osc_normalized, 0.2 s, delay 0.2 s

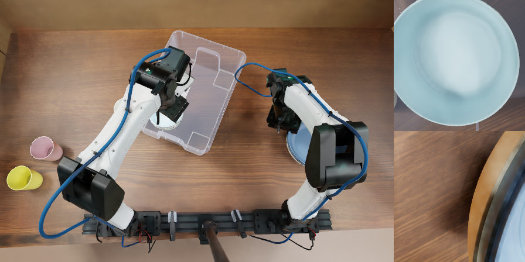R 297 -277 58, -15 -32 -94, -42 -84 35, 50. L 336 115 185, 22 5 -98, -56 -81 -17, 71. Camera 28 29 898, 30 0 -95, -2 -100 0

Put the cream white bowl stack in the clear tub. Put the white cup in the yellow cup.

[0.001, 0.000, 0.003, 0.002, 0.000, -0.004, 0.10, 0.019, 0.158, -0.003, -0.080, -0.049, -0.122, -0.82]
